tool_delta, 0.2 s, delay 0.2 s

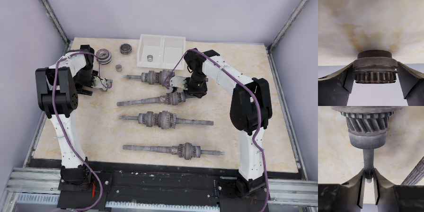R 186 790 470, -8 100 -1, -7 0 100, 17. L -407 816 541, -36 93 3, -8 0 -100, 84. Camera 840, 0 89 46, 100 0 0

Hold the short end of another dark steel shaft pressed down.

R494499514500516500483 L491502480498500501481
